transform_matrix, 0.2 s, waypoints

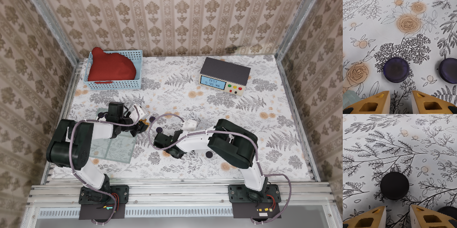R 264 -59 14, 69 -33 -64, -39 -92 5, 22. L 322 149 23, 41 -65 -64, -84 -55 2, 21. Camera -156 -6 944, 49 3 -87, 0 -100 -4
right matrix: 0.606 -0.392 0.693 0.264 -0.221 -0.919 -0.327 -0.059 0.765 0.045 -0.643 0.014; gripper: 0.022
left matrix: 0.364 -0.837 0.408 0.322 -0.525 -0.546 -0.653 0.149 0.769 0.023 -0.639 0.023; gripper: 0.021

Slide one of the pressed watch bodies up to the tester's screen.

right matrix: 0.560 -0.406 0.722 0.265 -0.238 -0.914 -0.329 -0.058 0.793 0.012 -0.609 0.017
left matrix: 0.341 -0.841 0.419 0.326 -0.518 -0.541 -0.663 0.147 0.784 0.009 -0.620 0.018; gripper: 0.022
